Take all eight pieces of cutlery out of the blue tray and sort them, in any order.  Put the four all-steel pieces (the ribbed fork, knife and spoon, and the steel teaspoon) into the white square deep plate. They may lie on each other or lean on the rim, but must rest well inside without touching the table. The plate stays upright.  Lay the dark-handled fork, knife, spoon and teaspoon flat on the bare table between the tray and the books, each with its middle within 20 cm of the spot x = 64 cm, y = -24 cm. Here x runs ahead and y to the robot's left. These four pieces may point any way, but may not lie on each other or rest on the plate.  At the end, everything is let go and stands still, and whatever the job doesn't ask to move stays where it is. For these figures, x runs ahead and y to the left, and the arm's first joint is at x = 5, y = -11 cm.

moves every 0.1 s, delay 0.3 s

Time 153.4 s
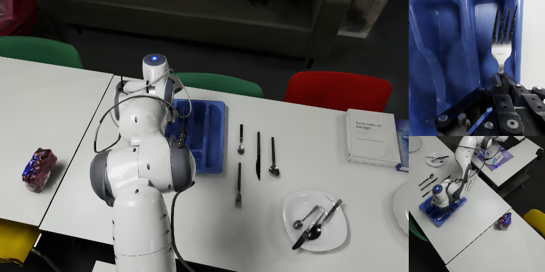C557 R460761440497600503401496515007e469649328

R503491489
R503490491
R503491493
R503494495
R503498497
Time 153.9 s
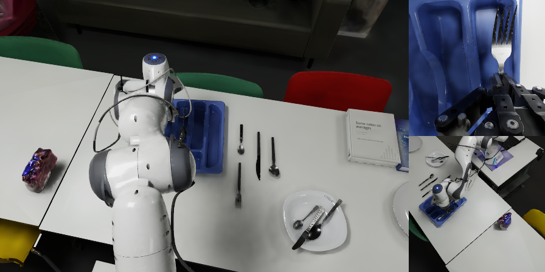C557 R460760438497600501401497515007e469648327

R503501499
R502503501
R501503502
R500502503
R500501503
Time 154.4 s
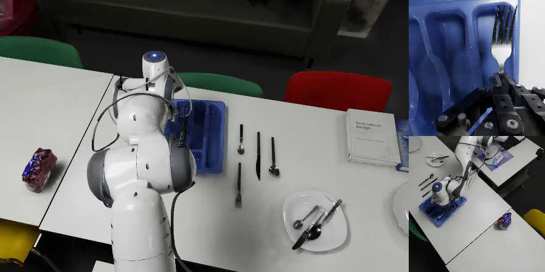C557 R460757436497600500401497515007e470645326

R500501503
R500501503
R499501503
R499501503
R509501497501501500493
R520500490501503500493
R531500482502504499493
R537498475503505500493
R539495469503505500493
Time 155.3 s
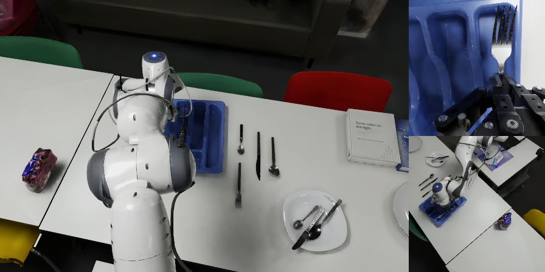C557 R462758436498600500401498515007e470645326

R538493466503505501493
R537491464503504501493
R536491463503504501493
R536492463503503501493
R536492463503503501493
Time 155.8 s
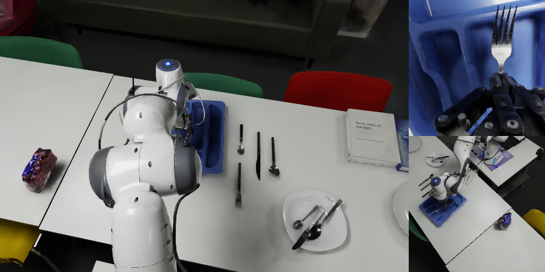C557 R476759430501600502402500522007e473639323

R536493463503503501493
R535493464503503501493
R535493465504502501493
R534492466504502501493
R534492466504502501493
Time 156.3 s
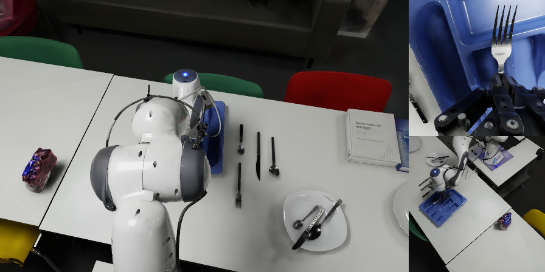C557 R492758419503600504405502530007e477631317

R534492466504502502493
R534492467504503502493
R534493467504503502493
R534493468504503501493
R534493468504503501493
